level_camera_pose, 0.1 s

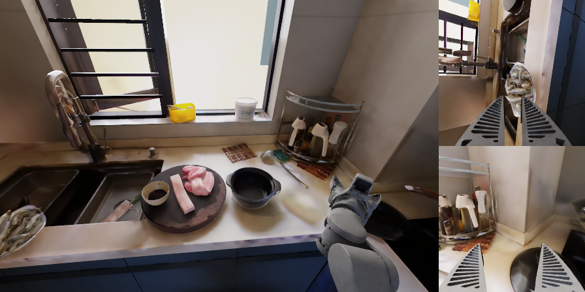R 480 451 443, 66 27 70, 73 -1 -69, 116. L -624 447 199, -10 46 88, 14 89 -44, 33. Base. Camera 580, 1 54 84, 100 -1 0
R620613361566527570573499431116 L344612300490546588514589456033 B500500500

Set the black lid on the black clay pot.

R629612354572525565568495427117 L344612300490546588514589456035
